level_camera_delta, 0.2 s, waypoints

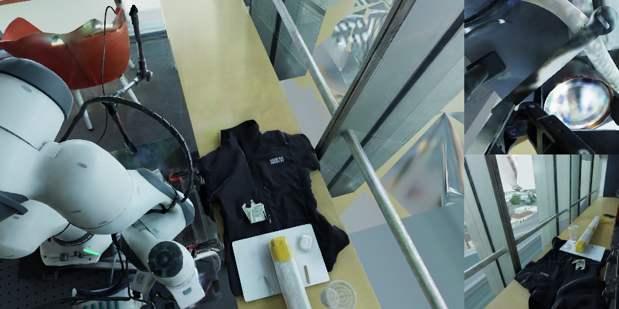R -133 976 92, 0 100 0, 26 0 96, 64. Camera 1133, 0 89 46, 100 0 0

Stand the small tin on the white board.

R502492505500500500460
